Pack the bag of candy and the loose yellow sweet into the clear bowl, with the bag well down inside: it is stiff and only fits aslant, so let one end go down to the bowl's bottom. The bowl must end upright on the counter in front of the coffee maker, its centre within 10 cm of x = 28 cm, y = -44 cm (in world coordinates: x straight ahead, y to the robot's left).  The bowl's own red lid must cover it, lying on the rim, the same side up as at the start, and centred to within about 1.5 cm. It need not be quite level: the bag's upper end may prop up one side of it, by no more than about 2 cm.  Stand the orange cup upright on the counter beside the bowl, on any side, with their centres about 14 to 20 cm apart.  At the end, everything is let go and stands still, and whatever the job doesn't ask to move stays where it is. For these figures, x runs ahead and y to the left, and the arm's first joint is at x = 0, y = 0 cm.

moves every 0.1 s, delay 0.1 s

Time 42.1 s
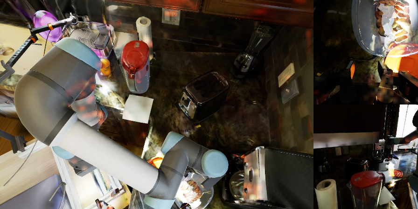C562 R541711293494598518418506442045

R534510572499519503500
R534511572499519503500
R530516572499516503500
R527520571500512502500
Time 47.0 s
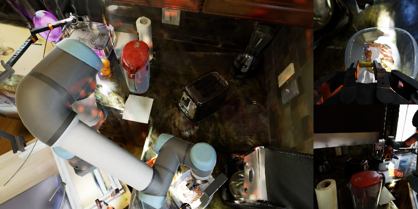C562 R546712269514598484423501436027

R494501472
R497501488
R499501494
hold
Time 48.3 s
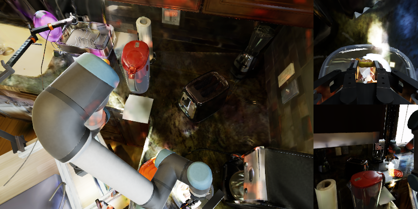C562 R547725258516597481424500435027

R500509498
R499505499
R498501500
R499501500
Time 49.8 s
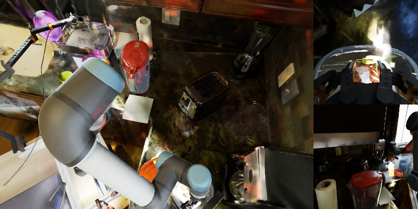C562 R547728257516597482425500434040

R495469505
R494457508
R490455513501496501488
R487463517501491502488
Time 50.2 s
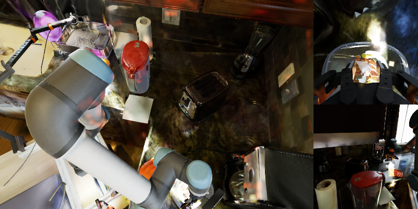C562 R545718259515597482425500434039

R478478525503481505489
R471487532504474507500
R462495541506466510500
R458495545506462511500
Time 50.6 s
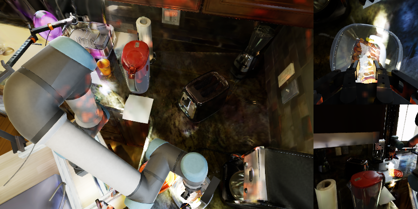C562 R537710268512599490444498417028

R451499546505458511500
R447503545503458509500
R441510542502458506500
R438515540501458503500
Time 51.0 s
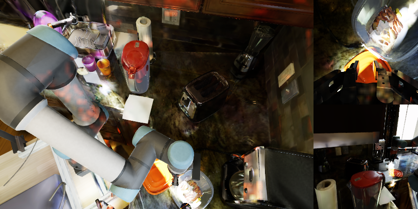C562 R519710285502600499492499400028

R437520535500459501500
R439523533500461500500
R455531524500471500500
R468537517500480500500
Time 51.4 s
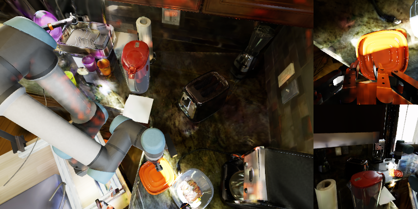C562 R497718297500600500541500409028

R486533508500491500500
R492525504500496500500
R499512501
R499506501
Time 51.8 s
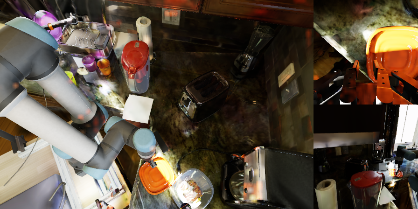C562 R491728300501600500552500415028

hold
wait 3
R502504499500501500500
R503508498500502500500
R504516498500503500500
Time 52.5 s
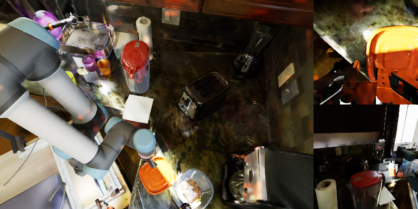C562 R491730300501600500552500414028

R504521498500503500500
R502520499
R500515500
R499508501
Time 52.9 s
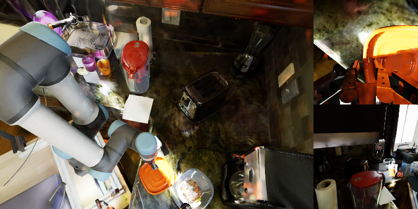C562 R493736300501600500549500413028

R499506501
R499503500500500501472
R499502500500500501472
R500501500500500500473
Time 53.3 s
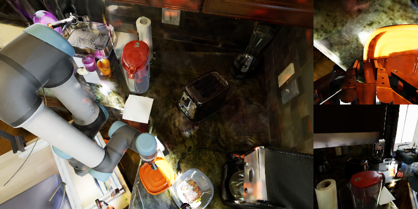C562 R493738300500600500549500413019

R500501501500500500488
R499501501500500500490
R499501501500500501490
R499501500500500500491
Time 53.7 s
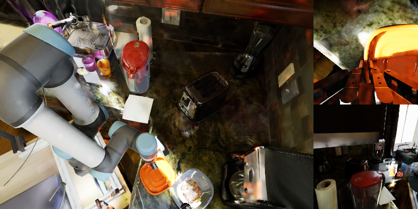C562 R493738300501600500549499413009

hold
hold
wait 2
R495494502
R492488504
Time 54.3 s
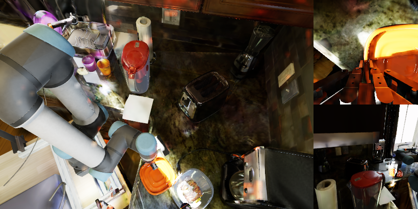C562 R493738300501600500549499413009

R489469505
R488455505
R490438504
R493433503
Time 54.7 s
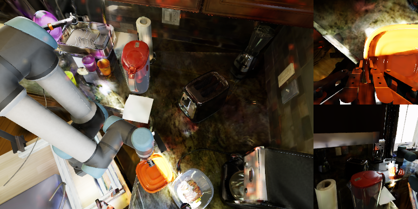C562 R489726302500600500549500413009

R504443497500499500491
R511458493
R530479482501495501491
R543490475502493501491
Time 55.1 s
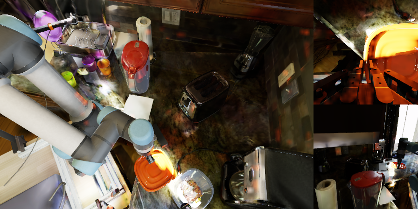C562 R490708301500600500550501414009

R560499465503490502491
R566501461503490501491
R567501461503489501491
R562501463503490501491
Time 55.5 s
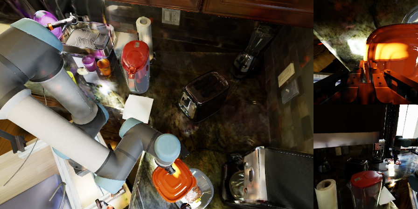C562 R510707289497600504560505420009

R547505472502493501491
R534511479501495501491
R516515490
R508515495
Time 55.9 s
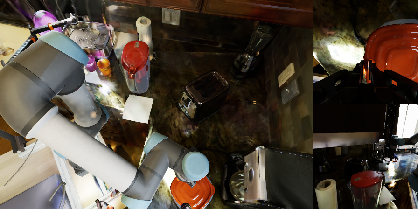C562 R526710279495600506567508426009

R502511499
R501507499
R501503499
hold
